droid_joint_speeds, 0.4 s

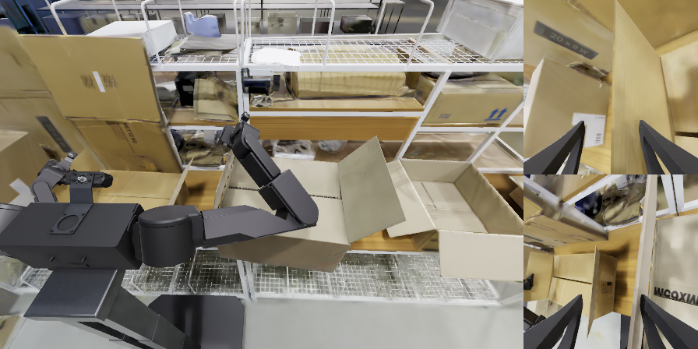R joints -54 63 25 -120 -106 -54 67, 423 -282 482, 55 50 -67, 4 -81 -58, 57. L joints 18 -19 32 109 -18 -50 -63, 443 481 316, 72 50 -48, -1 -68 -73, 54. Camera -268 -427 1014, 70 2 -71, 2 -100 -1

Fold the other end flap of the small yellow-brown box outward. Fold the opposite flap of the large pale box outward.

[-0.16, -0.29, 0.15, -0.14, 0.08, -0.28, -0.10, 0.43, 0.05, -0.17, 0.16, -0.32, 0.17, -0.09, 0.10, 0.45]
